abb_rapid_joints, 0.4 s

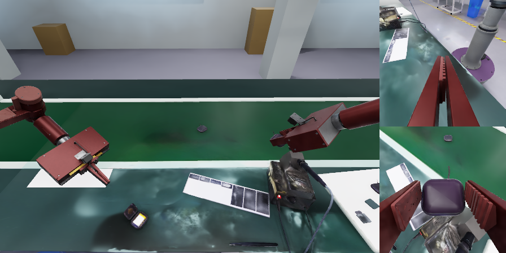R joints 49 39 -16 -98 97 49 6, 674 -275 229, 50 40 -77, 66 -75 3, 49. L joints -20 49 -6 -68 -145 92 94, 561 252 159, -45 -76 -47, -86 52 -1, 0. Base. Camera 255 0 612, 78 1 -63, 1 -100 0
T_ROB_R: MoveAbsJ [48.8,39.2,-16.1,-98.4,96.9,48.5,6.1], vmax, fine, tool0;
T_ROB_R: g_MoveTo 48.7;
T_ROB_L: MoveAbsJ [-19.8,49.4,-6.0,-67.8,-145.3,92.5,94.5], vmax, fine, tool0;
T_ROB_L: g_MoveTo 0.0;
Set_base [0.0,0.0,0.0];

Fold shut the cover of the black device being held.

T_ROB_R: MoveAbsJ [49.7,29.5,-11.7,-94.5,101.4,56.0,-0.6], vmax, fine, tool0;
T_ROB_R: g_MoveTo 5.7;
Set_base [0.0,0.0,-0.3];
